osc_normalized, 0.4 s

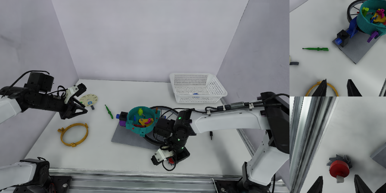R 118 -127 52, -1 -1 -100, 90 44 -1, 48. L 247 282 211, 44 -60 -67, -81 -58 -1, 25. Camera -174 11 666, 75 0 -66, 2 -100 2

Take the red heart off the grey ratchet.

[0.002, 0.005, -0.070, 0.000, 0.000, 0.000, -0.02, 0.000, 0.000, 0.000, 0.000, 0.000, 0.000, 0.50]
